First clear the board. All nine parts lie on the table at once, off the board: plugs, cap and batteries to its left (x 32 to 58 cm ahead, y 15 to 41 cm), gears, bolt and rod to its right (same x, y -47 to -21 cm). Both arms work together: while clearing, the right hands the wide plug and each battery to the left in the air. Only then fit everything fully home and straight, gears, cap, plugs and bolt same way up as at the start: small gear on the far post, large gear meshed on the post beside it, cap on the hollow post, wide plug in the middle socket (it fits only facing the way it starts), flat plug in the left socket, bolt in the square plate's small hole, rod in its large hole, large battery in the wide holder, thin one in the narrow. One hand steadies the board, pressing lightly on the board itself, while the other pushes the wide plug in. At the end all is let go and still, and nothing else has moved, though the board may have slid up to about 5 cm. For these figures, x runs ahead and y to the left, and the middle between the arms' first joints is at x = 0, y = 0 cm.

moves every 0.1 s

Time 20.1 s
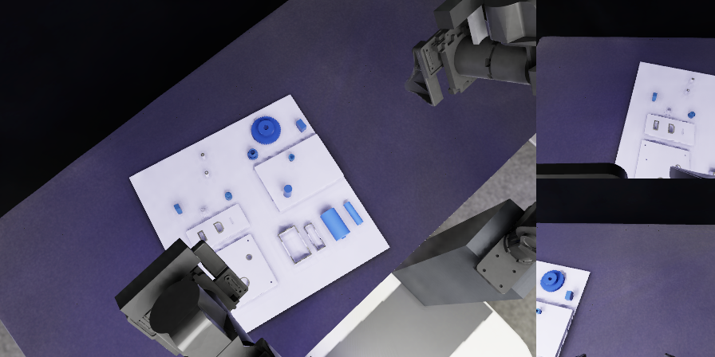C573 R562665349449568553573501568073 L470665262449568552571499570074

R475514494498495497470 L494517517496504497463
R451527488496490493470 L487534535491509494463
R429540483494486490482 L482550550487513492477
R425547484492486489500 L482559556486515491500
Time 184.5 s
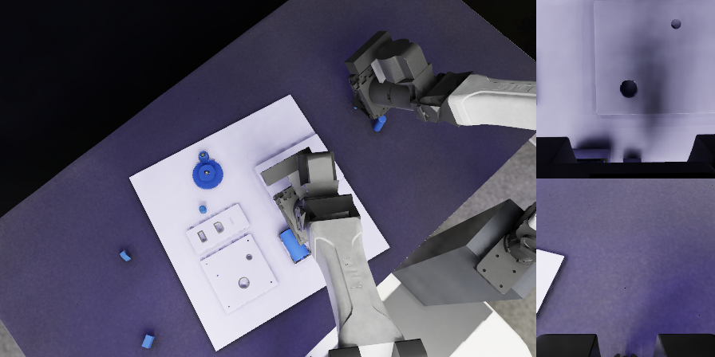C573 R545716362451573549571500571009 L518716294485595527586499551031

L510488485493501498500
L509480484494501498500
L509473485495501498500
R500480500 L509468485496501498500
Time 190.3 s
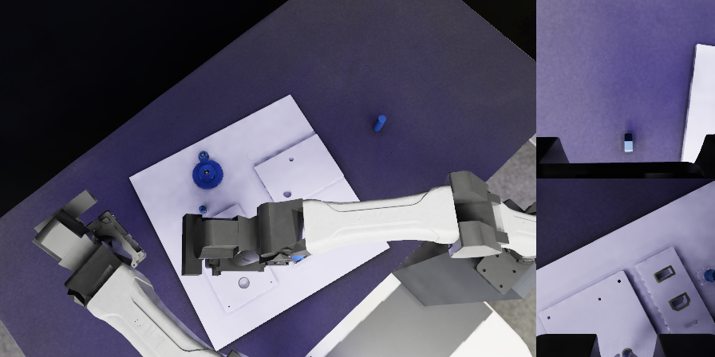C573 R487710279460592498496500600009 L433707278470589534576500565037

R502506501
R502510501
R502513500500500497491
R503515500500500497491
R503515500500500497491
R503515500500500497491
R503515500500500497491
R503515500500500497491
R503515500500500497491
R503515500500500497491
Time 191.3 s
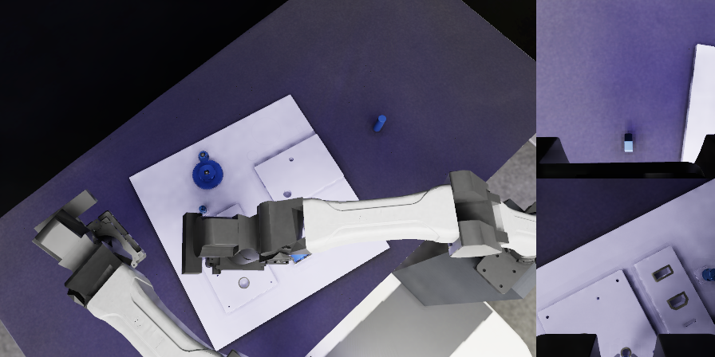C573 R488710280460592498496500600009 L433707278470589534576500565037

R502513500
R501510500
R500505500
hold
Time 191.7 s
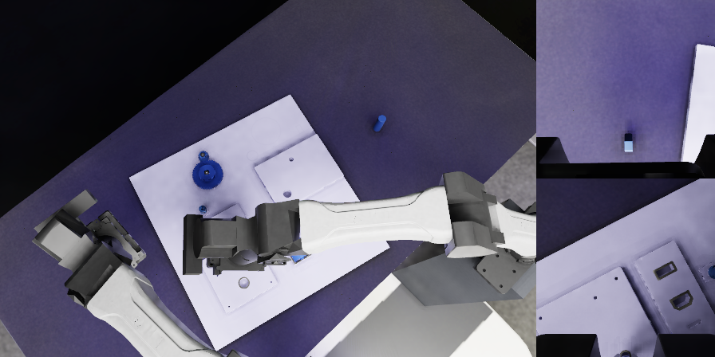C573 R488713280462593499496500600009 L433707278470589534576500565037

hold
R499501500
R497501500500500501491
R495501500
R494501499500500502491
R494500499
R493499499500500503491
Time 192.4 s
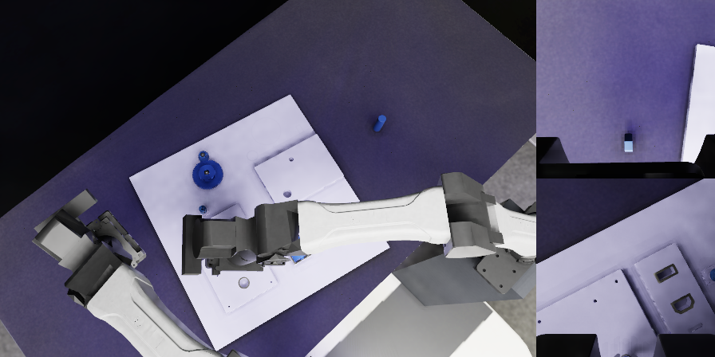C573 R487713280461592498496500600009 L433707278470589534576500566037

R494498499
R494498499
R494498499
R494498499
R494498499
R494498499
R494498499
R494498499
R495498499499500506491
R496498499499500510491
R497498500499500513491
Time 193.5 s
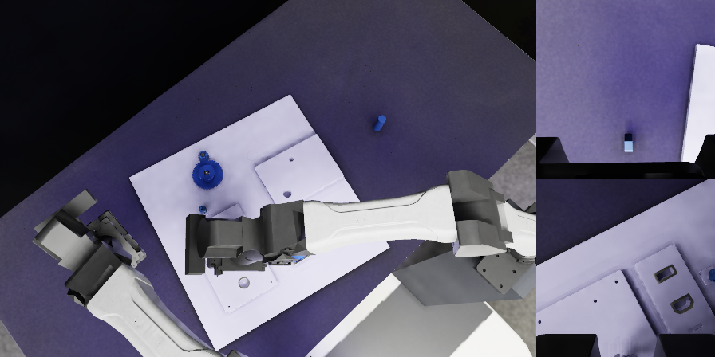C573 R487714280457590498496500600009 L433707278470589534576500566037

R498498500500500514491
R498497501500500514491
R499498500500500514491
R499497500500500513491 L496509503
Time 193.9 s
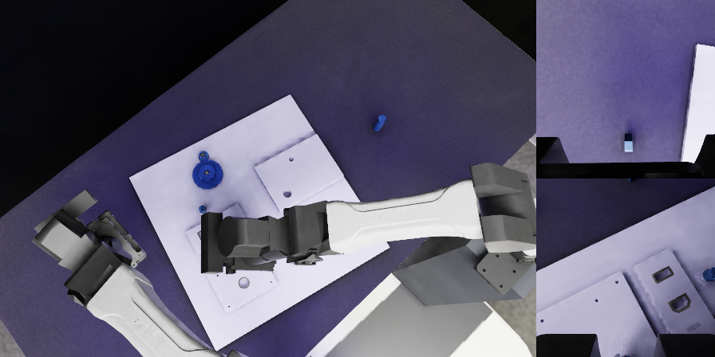C573 R488714280444583498496500600009 L432707278470589534576500566037

R500497500499499513491 L493518507
R501497500499499513491 L491525509
R501497500500499513491 L489532510
R501497501500500509491 L492536508
